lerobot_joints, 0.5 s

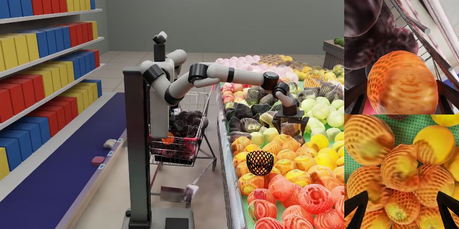R joints 44 148 54 -73 59 25 -69, 607 -418 92, 20 6 -98, 85 -52 14, 89. L joints -22 79 -97 -91 37 13 3, 59 404 -296, -12 2 -99, -69 -72 7, 84. Torso joints 640. Base. Camera 148 -1679 628, -3 94 -34, 100 3 0
{"right_j1.pos": 43.7, "right_j2.pos": 147.5, "right_j3.pos": 54.0, "right_j4.pos": -73.3, "right_j5.pos": 58.8, "right_j6.pos": 24.9, "right_j7.pos": -69.0, "right_grip.pos": 99, "left_j1.pos": -22.5, "left_j2.pos": 79.1, "left_j3.pos": -96.7, "left_j4.pos": -90.7, "left_j5.pos": 37.1, "left_j6.pos": 13.3, "left_j7.pos": 3.3, "left_grip.pos": 93, "t1.pos": 640.0, "forward.pos": 0.0, "left.pos": 0.0, "turn_left.pos": 0.0}

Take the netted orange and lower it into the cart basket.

{"right_j1.pos": 44.2, "right_j2.pos": 147.8, "right_j3.pos": 54.0, "right_j4.pos": -73.3, "right_j5.pos": 59.2, "right_j6.pos": 24.9, "right_j7.pos": -68.9, "right_grip.pos": 100, "left_j1.pos": -22.3, "left_j2.pos": 79.1, "left_j3.pos": -96.7, "left_j4.pos": -90.6, "left_j5.pos": 37.4, "left_j6.pos": 13.5, "left_j7.pos": 3.4, "left_grip.pos": 82, "t1.pos": 640.0, "forward.pos": 0.0, "left.pos": 0.0, "turn_left.pos": 0.0}
